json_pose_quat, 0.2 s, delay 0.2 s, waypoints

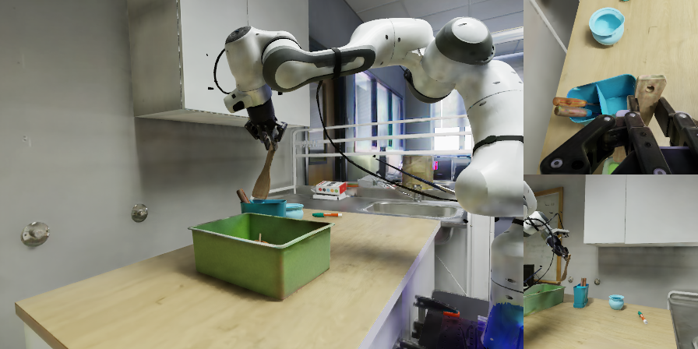R 600 8 321, 18 -63 -75, -98 -11 -15, 23. Camera 75 786 292, 59 -81 -6, -81 -59 -4
{"arm": {"position": [0.600, 0.008, 0.321], "rotation": [0.179, 0.680, -0.644, 0.302], "gripper": 0.023}}

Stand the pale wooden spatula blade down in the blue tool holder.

{"arm": {"position": [0.639, -0.056, 0.325], "rotation": [0.208, 0.722, -0.572, 0.328], "gripper": 0.000}}
